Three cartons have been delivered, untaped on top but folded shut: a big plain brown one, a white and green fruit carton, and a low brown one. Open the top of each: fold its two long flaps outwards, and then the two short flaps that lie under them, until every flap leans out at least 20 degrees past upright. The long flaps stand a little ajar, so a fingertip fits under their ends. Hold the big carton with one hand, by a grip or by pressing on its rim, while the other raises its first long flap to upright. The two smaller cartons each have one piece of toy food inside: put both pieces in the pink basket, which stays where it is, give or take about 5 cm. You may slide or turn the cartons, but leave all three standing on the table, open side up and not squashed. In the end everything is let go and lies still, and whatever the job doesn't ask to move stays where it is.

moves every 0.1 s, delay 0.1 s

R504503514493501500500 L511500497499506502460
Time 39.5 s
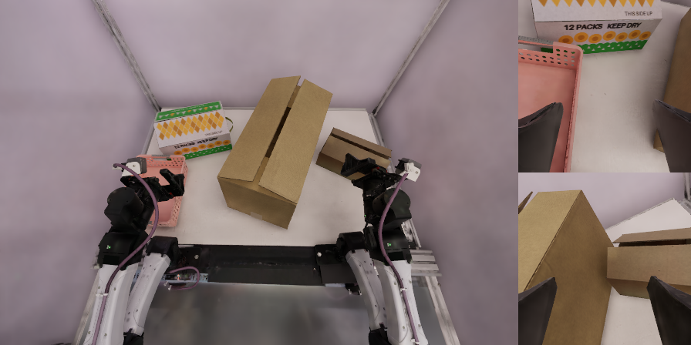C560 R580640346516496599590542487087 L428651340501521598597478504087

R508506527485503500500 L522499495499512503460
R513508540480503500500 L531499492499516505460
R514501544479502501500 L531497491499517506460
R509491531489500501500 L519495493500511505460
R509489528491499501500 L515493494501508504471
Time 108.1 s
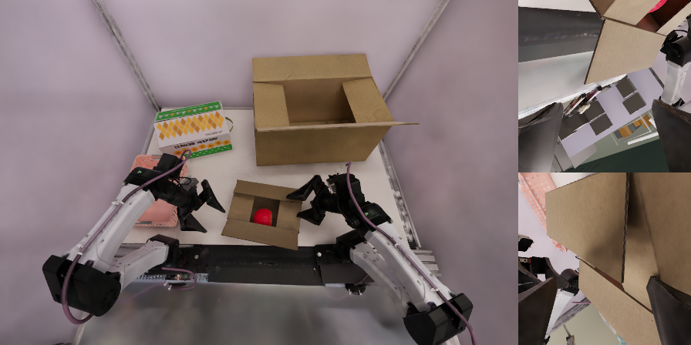C560 R533678325433560542544579458085 L466671311563577496568447551086

R517545485487503486500 L517503559530495492500
R517545485487503486500 L516503551526496493500
R517545485487503486500 L520499551527496492500
R517545485487503486500 L522495550527496491500
R517545485487503486500 L522495549527496491500
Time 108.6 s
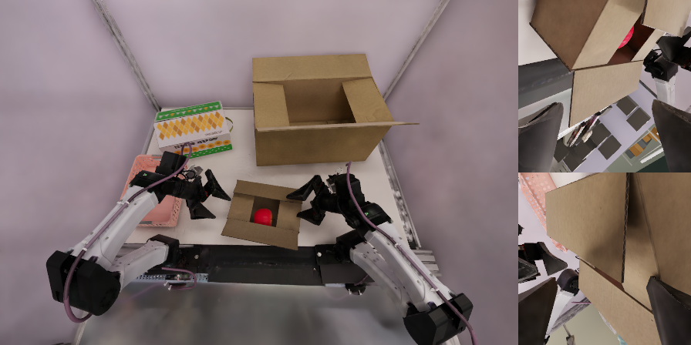C560 R533678325433560542544579458085 L470674323568572513563434541086

R517545485487503486500 L517493543523496492500
R517545485487503486500 L515490541522495493500
R517545485487503486500 L514489538521495493500
R517545485487503486500 L514491535520496494500
R517545485487503486500 L512491533519496495500
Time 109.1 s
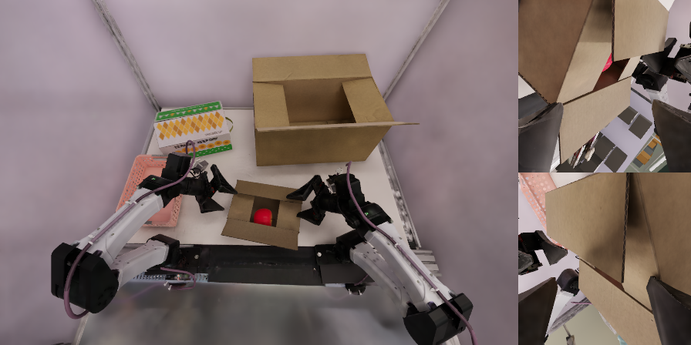C560 R533678325433560542544579458085 L475676331573565523557425533086

R517545485487503486500 L510490532519496495500
R517545485487503486500 L509489531519496495500
R517545485487503486500 L509489530518496495500
R517545485487503486500 L510489529518496495500
R517545485487503486500 L508488526516496496500
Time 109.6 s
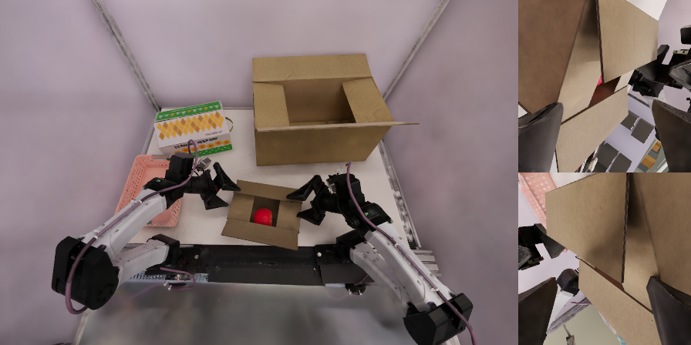C560 R533678325433560542544579458085 L478677335575560528554421528086

R517545485487503486500 L506487524515496496500
R517545485487503486500 L504486522514496497500
R517545485487503486500 L504487521513496497500
R517545485487503486500 L503488519512496498500
R517545485487503486500 L503488518512497498500
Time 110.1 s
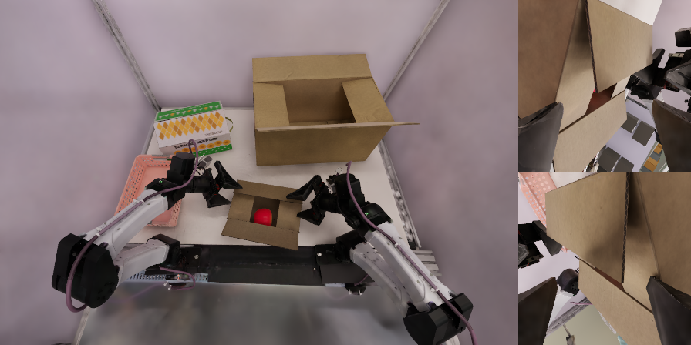C560 R533678325433560542544579458085 L479677337575558531552419525086

R517545485487503486500 L503489517511497498500
R517545485487503486500 L502489514510498498500
R517545485487503486500 L502490511508499498500
R517545485487503486500 L502492507506500498500
R517545485487503486500 L502494504504500499500
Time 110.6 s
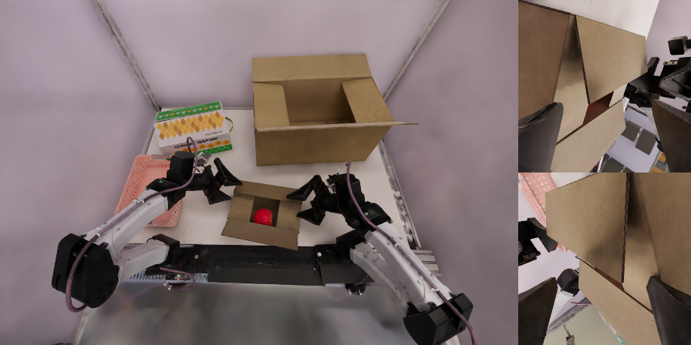C560 R533678325433560542544579458085 L480676340575555537551417521086

R517545485487503486500 L501496502
R517545485487503486500 L500498500
R517545485487503486500
R517545485487503486500
R517545485487503486500
R517545485487503486500
R517545485487503486500
R517545485487503486500
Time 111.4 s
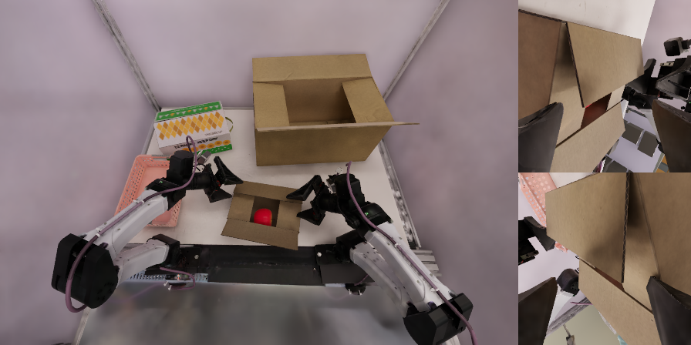C560 R533678325433560542544579458085 L480674341575554538550416519086

R517545485487503486500
R517545485487503486500
R517545485487503486500 L507501498501501501500
R517545485487503486500 L513502496502501503500
R517545485487503486500 L519501497502500502500
R517545485487503486500 L520499501
R517545485487503486500 L516492510503496498500
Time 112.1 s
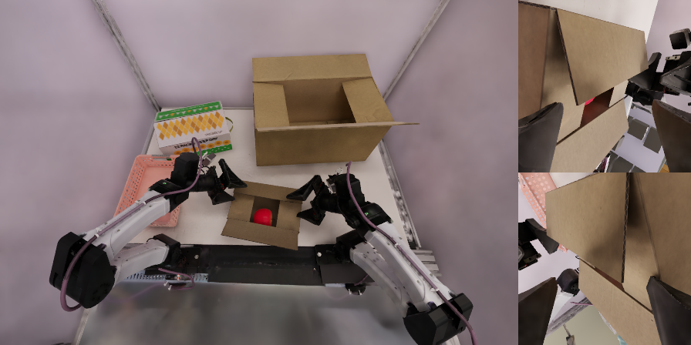C560 R533678325433560542544579458085 L484675338575555536553417516086

R517545485487503486500 L513487516505494497500
R517545485487503486500 L512482525505495497500
R517545485487503486500 L514477532505495498500
R517545485487503486500 L517473542505496500500
R517544485487503486500 L520472547505497501500
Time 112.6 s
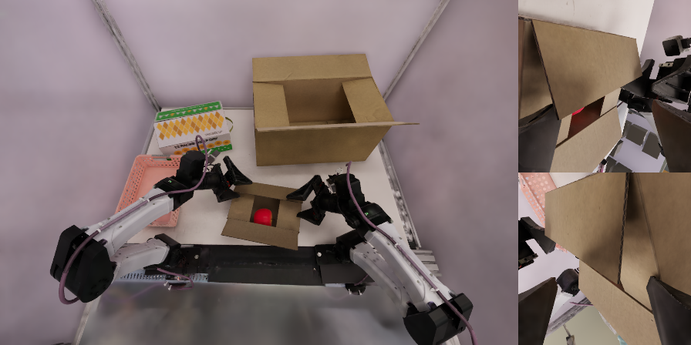C560 R533678325433560542544579458085 L488672342574554539552416516087

R517545485487503486500 L515478537504498500500
R517545485487503486500 L514487537503499501500
R517545485487503486500 L513495538503500502500
R517545485487503486500 L512496532503500502500
R517545485487503486500 L510502533504500502500
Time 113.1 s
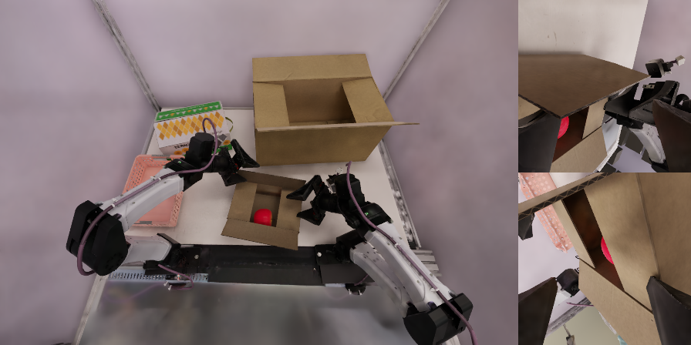C560 R533678325433560542544579458085 L494667355573555541553417516087

R517545485487503486500 L507506531504500502500
R517545485487503486500 L507509532504500502500
R517545485487503486500 L506511532505500502500
R517545485487503486500 L505502528507500501500
R517545485487503486500 L506491527510500500500
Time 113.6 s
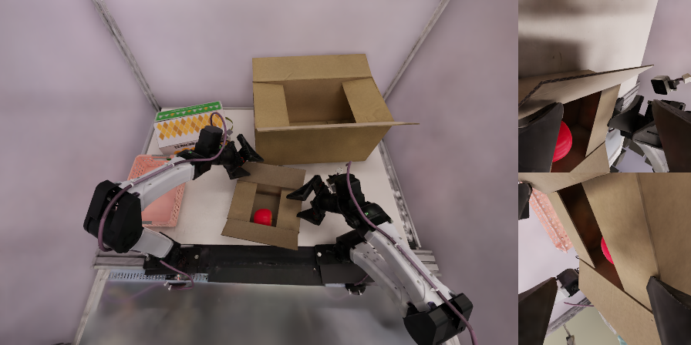C560 R533678325433560542544579458085 L497672363571558540556419516087

R517545485487503486500 L504481517510499502500
R517545485487503486500 L502474508509499504500
R517545485487503486500 L500482494508500512500
R517545485487503486500 L497490482508501519500
R517545485487503486500 L497497474509502524500
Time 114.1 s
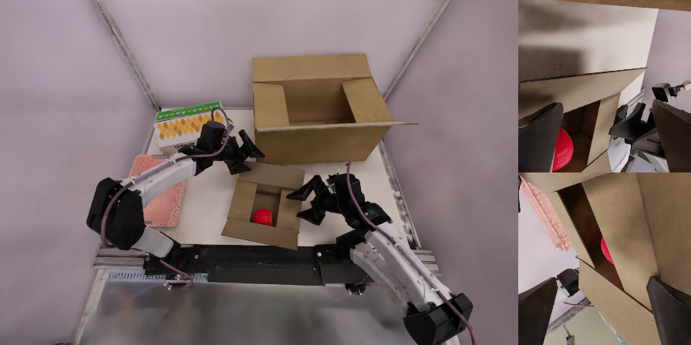C560 R533678325433560542544579458085 L498669365568559544561421511087

R517545485487503486500 L493503473509501528500
R517545485487503486500 L489508476508500530500
R517545485487503486500 L486510478508499531500
R517545485487503486500 L484511479509499531500
R517545485487503486500 L482510479509499531500
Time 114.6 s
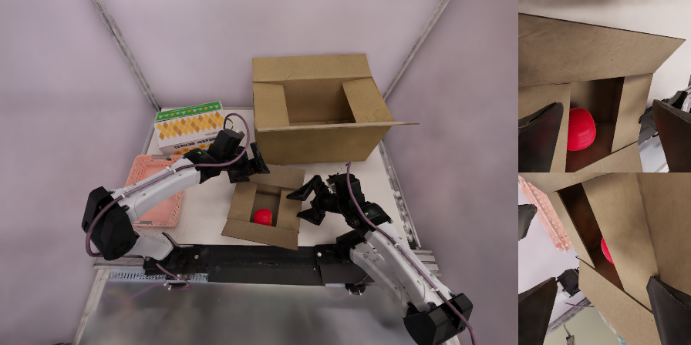C560 R533678325433560542544579458085 L500671352551573545582443500087

R517545485487503486500 L481509480510499530500
R517545485487503486500 L481506482510499530500
R517545485487503486500 L483507484511499530500
R517545485487503486500 L484508486510500531500
R517545485487503486500 L486511490510500532500
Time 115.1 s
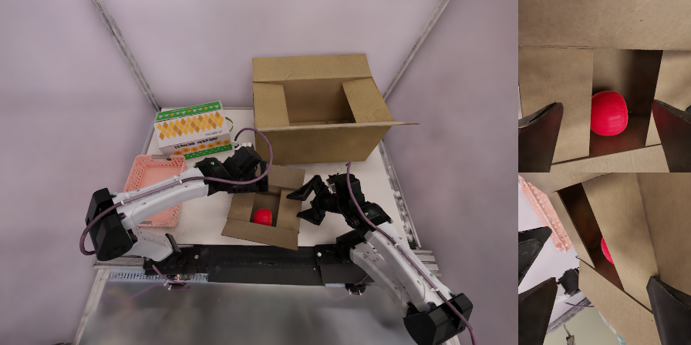C560 R533678325433560542544579458085 L498674341529581551595471491087

R517545485487503486500 L485514492509500534500
R517545485487503486500 L485514494509500534500
R517545485487503486500 L485512495510500534500
R517545485487503486500 L484511496510500533500
R517545485487503486500 L483511497511500533500
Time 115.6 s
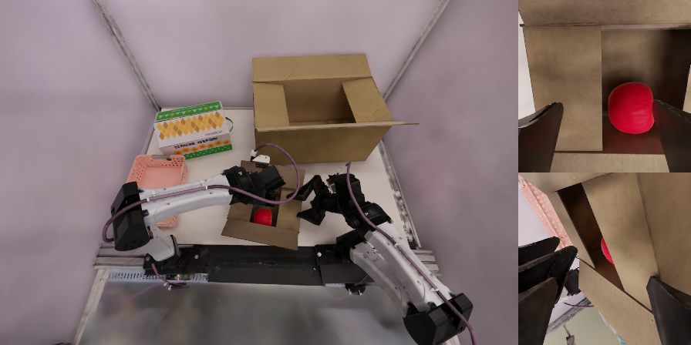C560 R533678325432560542544579458085 L499679335505582557598506483087

R517545485487503486500 L483507501509499525500
R517545485487503486500 L482505503509499523500
R517545485487503486500 L483503505508498520500
R517545485487503486500 L485502505508499519500
R517545485487503486500 L487504504508499519500
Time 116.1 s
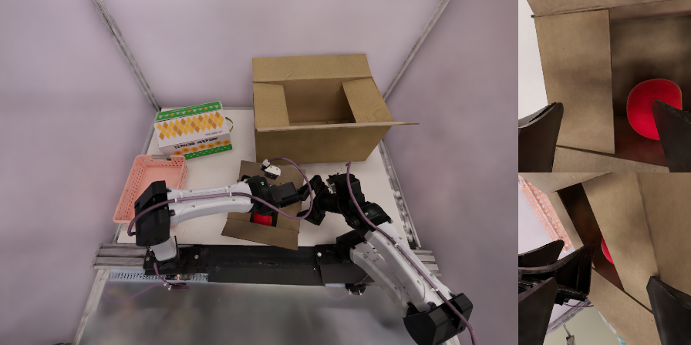C560 R533678325432560542544579458085 L497683332487577562593531481087

R517545485487503486500 L487505503508500521500
R517545485487503486500 L488504504508501523500
R517545485487503486500 L488503506508501523500
R517545485487503486500 L488499506507500518500
R517545485487503486500 L488495506507500513500
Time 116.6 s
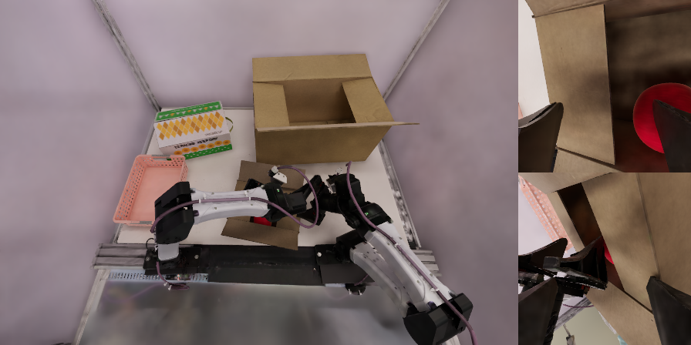C560 R533678325432560542544579458085 L496687332475571565585548480087

R517545485487503486500 L489493505505499509500
R517545485487503486500 L491494504505499508500
R517545485487503486500 L492494505505499507500
R517545485487503486500 L493495505505499506500
R517545485487503486500 L493497504504500506500
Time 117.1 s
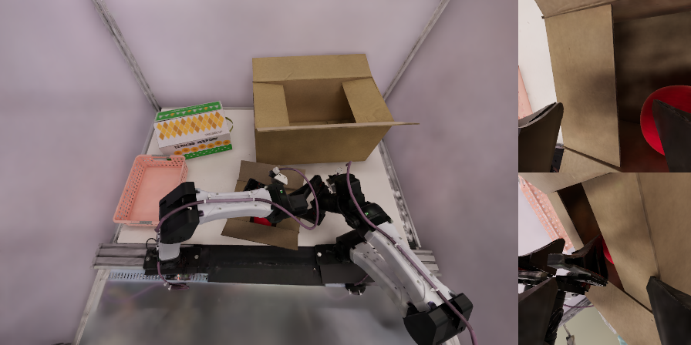C560 R533678325432560542544579458085 L495686333471568567582553481087

R517545485487503486500 L495498503503500504500
R517545485487503486500 L497498502502500503500
R517545485487503486500
R517545485487503486500
R517545485487503486500
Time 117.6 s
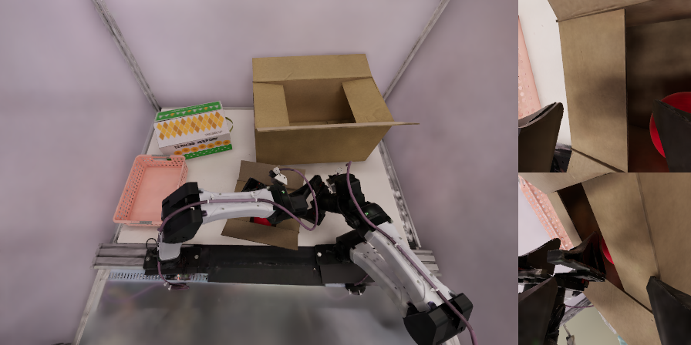C560 R533678325432560542544579458085 L493685334468564569580558483087

R517545485487503486500
R517545485487503486500
R517545485487503486500 L494503500499499501500
R517545485487503486500 L488506502498499503500
R517545485487503486500 L482506503498498504500
R517545485487503486500 L476507503497498505500
R517545485487503486500 L472504504497498505500
R517545485487503486500 L472500506497498503500
R517545485487503486500 L478490505
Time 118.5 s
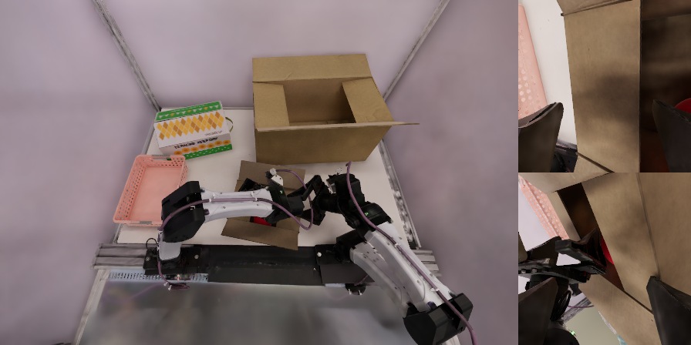C560 R533678325432560542544579458085 L488688334462563568576563484087

R517545485487503486500 L484480504499499497500
R517545485487503486500 L487472503499499496500
R517545485487503486500 L485468502498500497500
R517545485487503486500 L479462503
R517545485487503486500 L471456504497499499500
